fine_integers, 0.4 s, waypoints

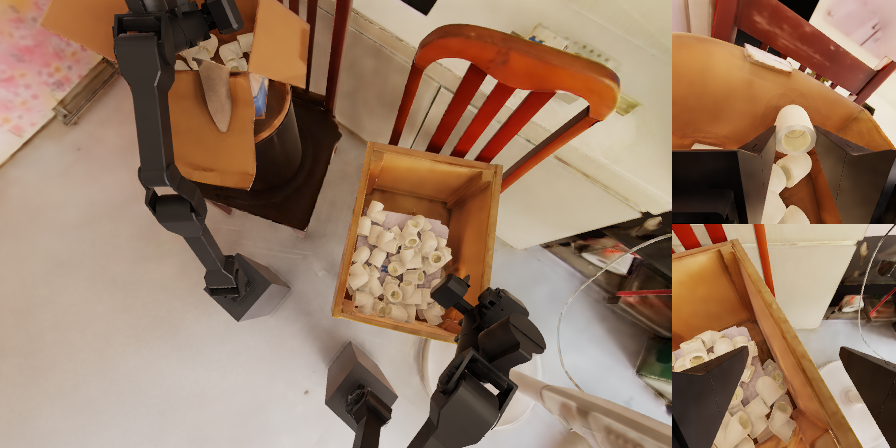R 350 -226 288, 76 2 -65, 2 -100 -1, 85. L 436 540 393, 86 26 -44, 46 -78 43, 30. Camera 150 -7 911, 18 15 -97, 65 -76 0
34965,-22625,28753,-28322,-191,-13142,8547,43561,54037,39304,23793,9948,15958,2966

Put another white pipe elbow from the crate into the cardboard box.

34963,-22639,28756,-28322,-185,-13143,8547,43570,54109,39223,23782,10017,15909,5694
